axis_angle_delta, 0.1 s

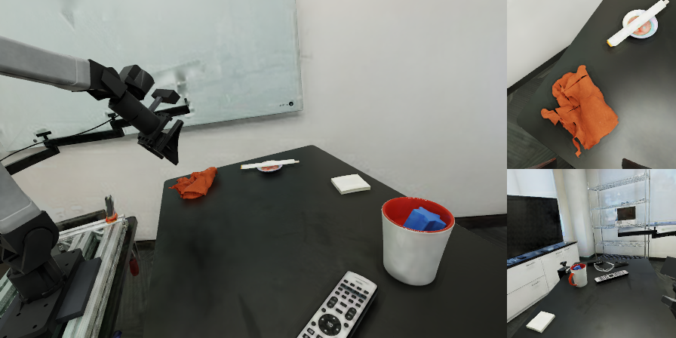R 255 250 138, 49 33 -81, 48 -88 -7, 74. Camera 310 -451 354, 24 88 -40, 94 -32 -15

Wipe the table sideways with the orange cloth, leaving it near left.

done
